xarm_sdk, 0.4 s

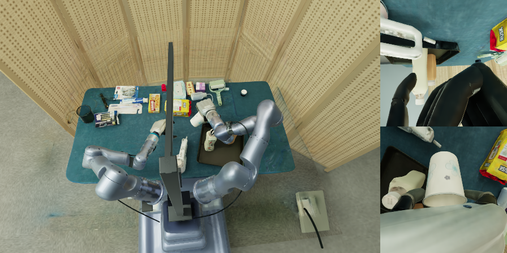R 420 -131 245, 2 9 -100, 93 36 5, 63, tips 1 86 135, -6 140 146, -16 79 90, -33 76 77, -52 81 73. L 389 33 148, 16 -82 -55, 99 15 6, 81, tips 4 66 151, 12 133 161, 23 70 97, 37 78 83, 50 83 70. Camera -199 -29 1271, 48 -3 -88, -4 -100 1
right.set_servo_cartesian([419.6, -131.4, 245.1, 177.4, -4.2, 111.1])
right.set_gripper_position(521)
right.move_thumb(1.3, 85.8, 135.0)
right.move_index(-6.4, 139.9, 146.4)
right.move_middle(-16.2, 79.0, 90.2)
right.move_ring(-32.7, 76.4, 77.2)
right.move_little(-52.3, 81.2, 73.4)
left.set_servo_cartesian([389.2, 33.1, 147.7, 173.9, 56.1, 93.8])
left.set_gripper_position(669)
left.move_thumb(3.8, 65.6, 151.4)
left.move_index(12.1, 133.5, 161.3)
left.move_middle(22.6, 69.7, 96.5)
left.move_ring(36.6, 78.3, 83.4)
left.move_little(50.0, 82.8, 70.0)

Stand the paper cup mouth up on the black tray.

right.set_servo_cartesian([419.8, -183.3, 258.0, 176.2, 2.7, 116.4])
right.set_gripper_position(512)
left.set_servo_cartesian([390.8, 43.8, 140.1, 168.6, 50.2, 83.6])
left.set_gripper_position(720)
left.move_thumb(3.8, 66.4, 150.8)
left.move_index(12.3, 132.7, 161.3)
